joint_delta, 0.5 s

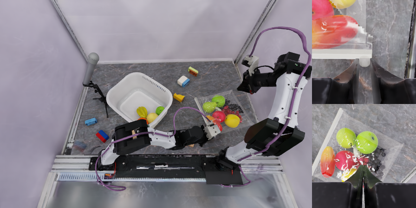R joints -29 92 100 -81 -42 -63, 318 -370 256, 51 48 -71, 68 -73 -1, 0. L joints -78 123 70 34 -5 -1, 136 -256 64, 28 -90 -33, -96 -29 0, 16. Camera -112 15 853, 50 3 -87, 1 -100 -3

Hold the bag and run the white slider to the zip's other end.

L549465683212597411484
